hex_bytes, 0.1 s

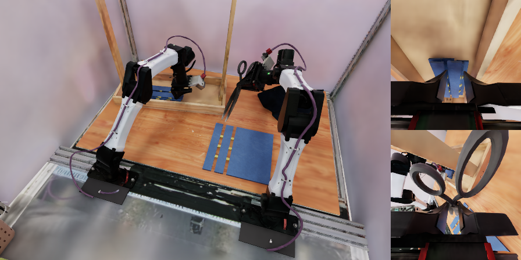R 199 624 776, -72 42 55, 61 76 23, 25. L -87 758 866, 14 99 5, -14 7 -99, 45. Camera 810, 0 77 64, 100 0 0

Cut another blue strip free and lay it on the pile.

8017FB7FB800800800FFF83F86D72D7FA7F786D6E4
